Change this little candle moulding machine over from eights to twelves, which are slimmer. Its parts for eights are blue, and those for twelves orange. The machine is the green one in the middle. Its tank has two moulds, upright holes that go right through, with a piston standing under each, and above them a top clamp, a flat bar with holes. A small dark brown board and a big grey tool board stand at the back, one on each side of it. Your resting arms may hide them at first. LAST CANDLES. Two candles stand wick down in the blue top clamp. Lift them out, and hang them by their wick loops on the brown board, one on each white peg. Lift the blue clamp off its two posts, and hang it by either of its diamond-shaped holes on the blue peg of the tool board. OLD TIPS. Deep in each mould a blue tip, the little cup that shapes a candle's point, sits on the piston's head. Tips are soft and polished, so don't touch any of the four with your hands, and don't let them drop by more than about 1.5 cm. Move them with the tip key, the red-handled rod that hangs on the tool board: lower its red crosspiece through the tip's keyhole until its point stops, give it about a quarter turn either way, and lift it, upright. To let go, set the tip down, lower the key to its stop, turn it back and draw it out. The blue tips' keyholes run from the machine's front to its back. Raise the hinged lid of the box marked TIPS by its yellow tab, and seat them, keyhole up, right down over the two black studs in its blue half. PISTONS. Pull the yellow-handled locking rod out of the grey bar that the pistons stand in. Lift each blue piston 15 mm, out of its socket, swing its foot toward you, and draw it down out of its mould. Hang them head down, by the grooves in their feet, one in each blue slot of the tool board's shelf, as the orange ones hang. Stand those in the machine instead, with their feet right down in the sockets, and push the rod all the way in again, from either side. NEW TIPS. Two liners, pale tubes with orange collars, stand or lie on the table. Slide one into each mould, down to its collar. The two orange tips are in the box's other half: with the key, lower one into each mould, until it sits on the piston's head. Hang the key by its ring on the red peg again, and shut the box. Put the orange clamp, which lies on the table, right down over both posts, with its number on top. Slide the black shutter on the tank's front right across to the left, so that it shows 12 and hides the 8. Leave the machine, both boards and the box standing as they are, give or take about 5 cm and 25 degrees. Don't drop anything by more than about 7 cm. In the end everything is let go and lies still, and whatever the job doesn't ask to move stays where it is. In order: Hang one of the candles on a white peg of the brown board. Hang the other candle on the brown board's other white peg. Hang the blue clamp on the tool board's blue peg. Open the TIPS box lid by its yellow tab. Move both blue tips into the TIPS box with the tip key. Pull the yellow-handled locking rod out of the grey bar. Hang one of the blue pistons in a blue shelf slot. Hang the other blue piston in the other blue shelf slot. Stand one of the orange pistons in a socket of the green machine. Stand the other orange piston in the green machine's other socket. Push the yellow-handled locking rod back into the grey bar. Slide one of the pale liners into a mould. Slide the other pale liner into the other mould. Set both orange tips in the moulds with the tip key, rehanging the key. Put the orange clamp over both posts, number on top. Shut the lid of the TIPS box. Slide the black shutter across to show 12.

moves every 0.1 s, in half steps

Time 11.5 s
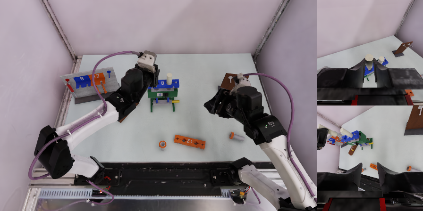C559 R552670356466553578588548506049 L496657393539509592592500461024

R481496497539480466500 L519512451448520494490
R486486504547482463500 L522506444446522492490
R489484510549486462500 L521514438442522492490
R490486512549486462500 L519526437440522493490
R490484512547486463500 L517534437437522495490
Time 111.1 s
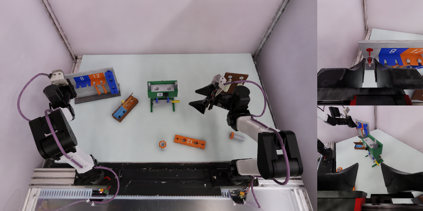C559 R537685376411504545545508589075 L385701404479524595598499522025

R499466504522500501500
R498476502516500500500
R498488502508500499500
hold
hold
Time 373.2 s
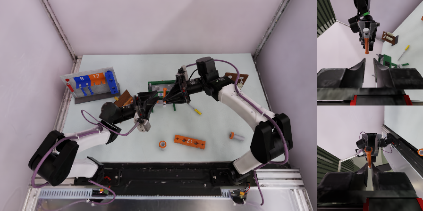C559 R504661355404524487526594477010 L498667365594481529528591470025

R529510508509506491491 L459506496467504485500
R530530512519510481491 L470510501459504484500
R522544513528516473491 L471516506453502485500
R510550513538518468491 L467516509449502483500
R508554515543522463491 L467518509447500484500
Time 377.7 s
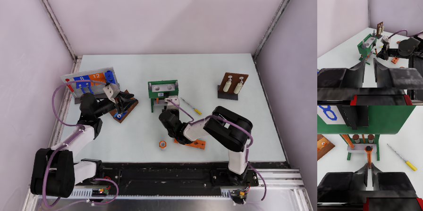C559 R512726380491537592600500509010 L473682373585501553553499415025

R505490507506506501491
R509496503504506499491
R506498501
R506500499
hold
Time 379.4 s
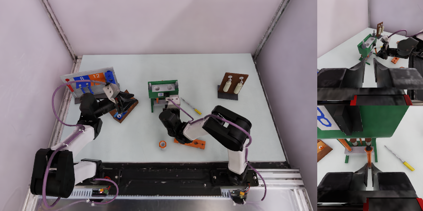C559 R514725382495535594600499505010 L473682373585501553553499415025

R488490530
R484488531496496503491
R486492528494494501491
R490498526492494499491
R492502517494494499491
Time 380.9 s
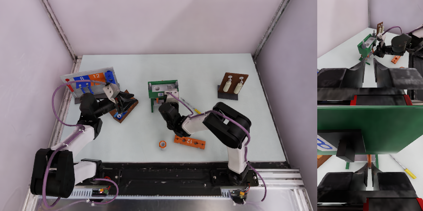C559 R512724388494537593600499507010 L473682373585501553553499415025

R497460509511500504491
R497454509511500504491
R498448510513502506491
R496442511513502508491
R496434513516502510491
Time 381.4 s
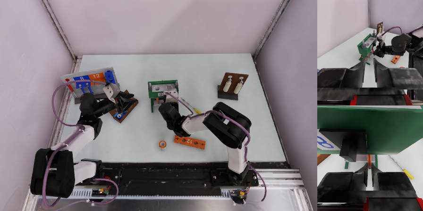C559 R513724388494537593600496508010 L473682373585501553553499415025

R496430515518502511491
R496426515518504513491
R496434513516504512491
R498442512514504512491
R500448510514504510491
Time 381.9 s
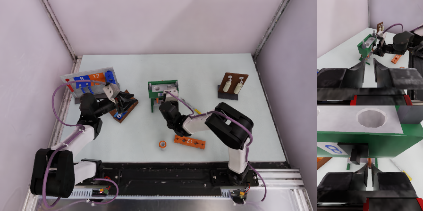C559 R512720389493535594600496509010 L473682373585501553553499415025

R500450510512504510491
R500450510512504512491
R500452510512504512491
R499456508512504510491
R501470506509504507491
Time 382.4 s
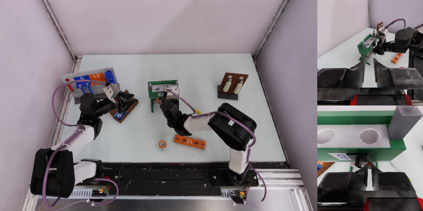C559 R512714390492530595600500508010 L473682373585501553553499415025

R502488502
R502502500
R502508498
R502508498
R500508498
R500508498
R500508498
R500508498
R500508498
R500508498
R500508498
R500506502504500499491
R501504504510500500491
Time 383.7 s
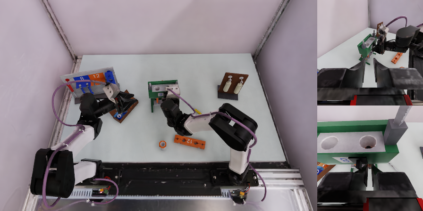C559 R512713391493528596600501507010 L473682373585501553553499415025

R501504508516500502491
R501506510521502503491
R503506510523502503491
R505506507523502503491
R507504507523502503491
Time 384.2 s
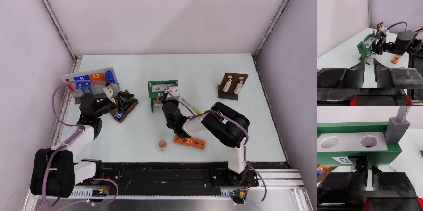C559 R511713393493516598600501507010 L473682373585501553553499415025

R507504505520502501491
R506506501514500500491
R508506499510500500491
R507506495
R505506495
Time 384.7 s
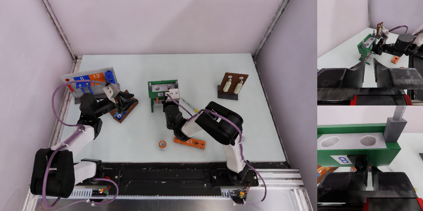C559 R512713394494509599600501506010 L473682373585501553553499415025

R505508495
R505508495
R505508495
R503508495
R502510498
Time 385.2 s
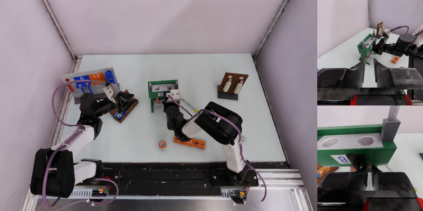C559 R512712394494507600600502506010 L473682373585501553553499415025

R500510498
R500510498
R500508498
R500508498
R500508498
R500506498
R500506498
R500504498
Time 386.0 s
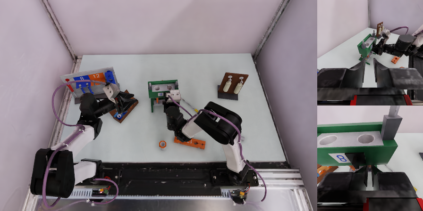C559 R512713394494507600600502506010 L473682373585501553553499415025

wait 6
R496500499
R496502499
R496502499
R496502499
R496502499
hold
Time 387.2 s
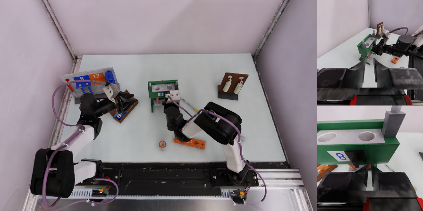C559 R512714394494508599600501506010 L473682373585501553553499415025

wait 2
R500496502
R500494502
R500494502
R500494502
R500494502
R500496502
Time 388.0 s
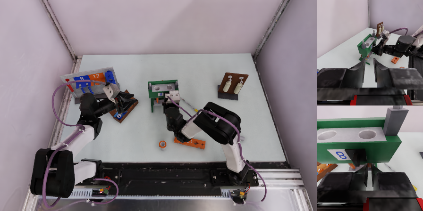C559 R512715393493508599600500507010 L473682373585501553553499415025

R500496500
hold
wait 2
R500504500
R500508500
R500514500
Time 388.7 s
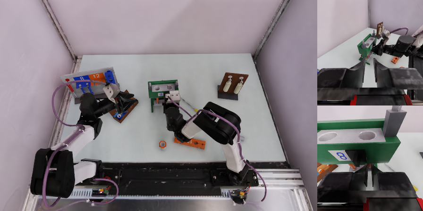C559 R512714394493508599600501506010 L473682373585501553553499415025

R500520500
R500520500
R500518500
R500520500
R500526500
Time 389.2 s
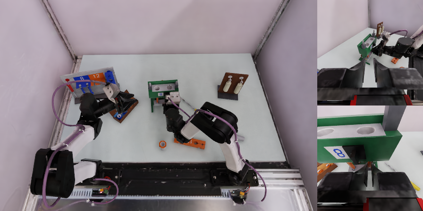C559 R512716394495506600600503505010 L473682373585501553553499415025

R500526500
R500526500495498495491
R500524500493496493491
R500524500493496493491
R498526500493496493491
R500526500493496493491
R500524498493498493491
R500524498493498493491
R498524498493498493491
R500524498493498493491
R498522498493498493491
R498522498493498493491
R498522498493498493491
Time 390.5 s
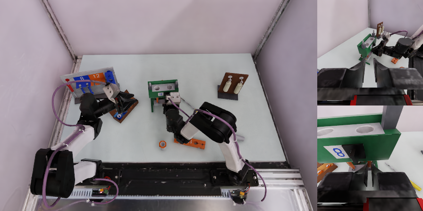C559 R512716394495505600600504505010 L473682373585501553553499415025

R498522498493498493491
R498512498
hold
hold
R502502500500500498514
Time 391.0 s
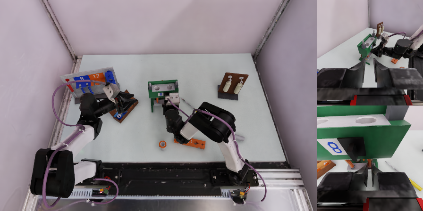C559 R512719394494508600600501506010 L473682373585501553553499415025

R502502500500500498514
R502502500500500498513
R498486502505500505500
R498488502505500505500
R498488502
R498488500
R498488500
R498488500
R500484490501500504500
R501480478497500505500
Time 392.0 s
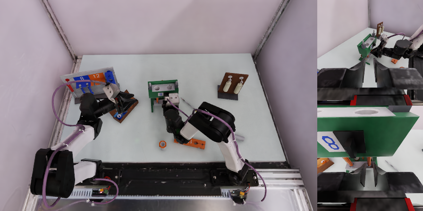C559 R512720393494510599600499506022 L473682373585501553553499415025

R505474463490502503500
R504466447486500502500
R507458436482500501500
R516454433480502501500
R545470449475492496500
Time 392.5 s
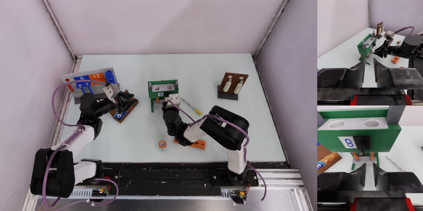C559 R511716385490517598599502510023 L473682373585501553553499415025

R572488465472482490500
R590508482471468484500
R592518496473460484500
R581518498475452483500
R566516494477444483500
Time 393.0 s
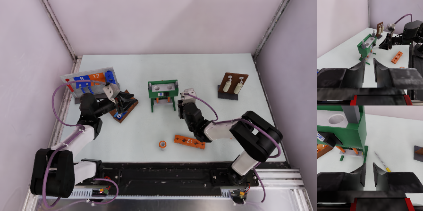C559 R529715383478534591597499524023 L473682373585501553553499415025

R557510491478440485500
R557508487478436485500
R556510485478436485500
R554514480478434485500
R525508480484446490500
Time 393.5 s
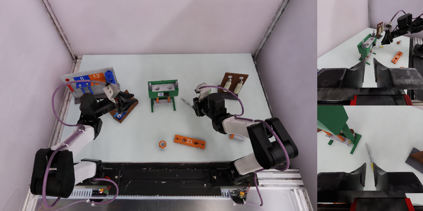C559 R547720384459551576588499548023 L473682373585501553553499415025

R512500486491450493500
R507496495495456497500
R512498500497460496500
R515498506500472498500
R500504502502478498500
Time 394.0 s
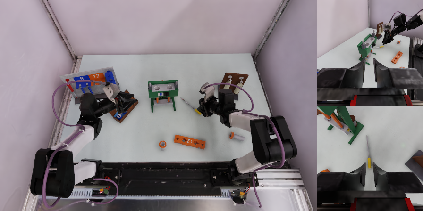C559 R551723383448557564578501563023 L473682373585501553553499415025

R490504500504484499500
R489502506506488501500
R491502507506492501500
R494500511508494501500
R493500509508494501500
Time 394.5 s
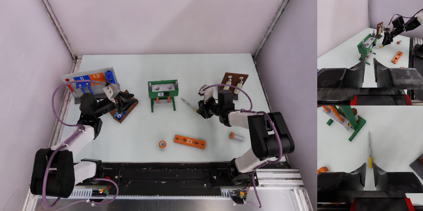C559 R551727382445559560575502567023 L473682373585501553553499415025

R495504509508494501500
R495500507508494501500
R495496505508496501500
R496492503508496501500
R496492503508496501500
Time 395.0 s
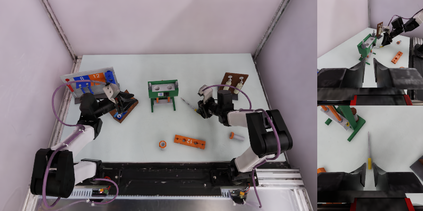C559 R551728383445558560574501567023 L473682373585501553553499415025

R496492501506496501500
R496492501506496501500
R496494499504496501500
R498494500
R498494500
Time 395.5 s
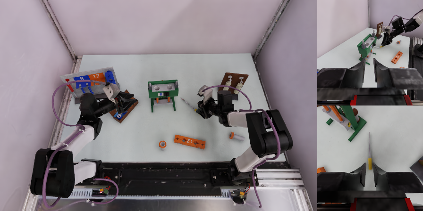C559 R550728383444557560573500568023 L473682373585501553553499415025

R498494502
R500496500
R500496500
R502496502
hold
R502496502
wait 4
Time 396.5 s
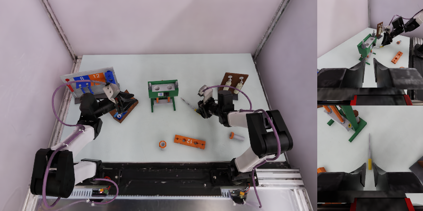C559 R550727383443556560573500569023 L473682373585501553553499415025

hold
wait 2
R500510500500500500506
R500518500500498500506
R502520500
R502526500
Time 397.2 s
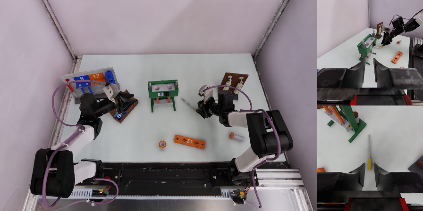C559 R550727384443555561573499569028 L473682373585501553553499415025

R502534498
R499534496
R499534496
R500532498
R498530498
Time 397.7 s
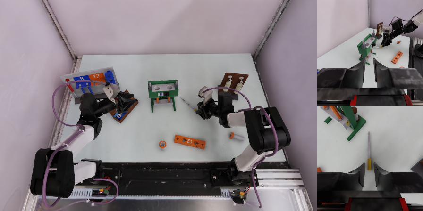C559 R550730384443555560572499569028 L473682373585501553553499415025

R500526498
R500520498
R500516498
R500516498
R499518496
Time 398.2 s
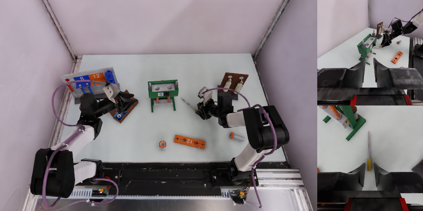C559 R550731384443555561572499569028 L473682373585501553553499415025

R499516496
R499510496
hold
hold
hold
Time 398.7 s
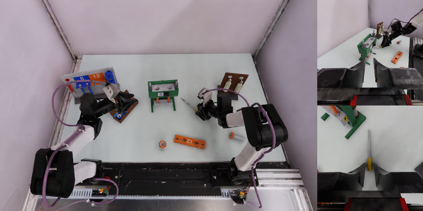C559 R550733384443556560572500569028 L473682373585501553553499415025

hold
R500500498500500500472
R500502498500500500472
R500500498500500500482
R500500500500500500490
